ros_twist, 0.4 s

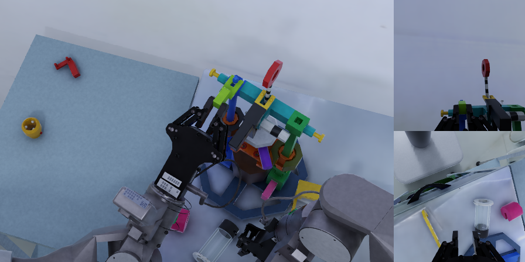R 331 -48 80, -5 31 -95, 36 89 27, 22. L 475 55 258, 83 -26 50, -30 -95 1, 11. Camera 104 -29 1031, 39 12 -91, 29 -96 0

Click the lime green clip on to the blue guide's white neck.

right_twist: {linear: {x: 0.000, y: 0.000, z: 0.000}, angular: {x: 0.00, y: 0.00, z: 0.00}}
right_gripper: {position: 0.023}
left_twist: {linear: {x: 0.019, y: -0.005, z: 0.000}, angular: {x: 0.00, y: 0.00, z: 0.00}}
left_gripper: {position: 0.000}
